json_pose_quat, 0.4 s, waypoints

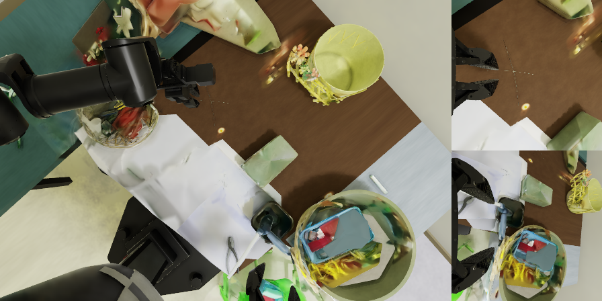R 266 -210 197, 56 14 -82, 20 -98 -3, 92. L 410 341 60, 21 -18 -96, -64 -77 0, 20. Camera 341 99 840, 4 5 -100, 77 -64 0
{"right": {"position": [0.266, -0.210, 0.197], "rotation": [0.044, -0.949, -0.091, -0.297], "gripper": 0.092}, "left": {"position": [0.410, 0.341, 0.060], "rotation": [0.051, 0.931, -0.337, 0.133], "gripper": 0.020}}

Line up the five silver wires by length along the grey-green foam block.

{"left": {"position": [0.422, 0.342, 0.049], "rotation": [0.048, 0.930, -0.343, 0.126]}}
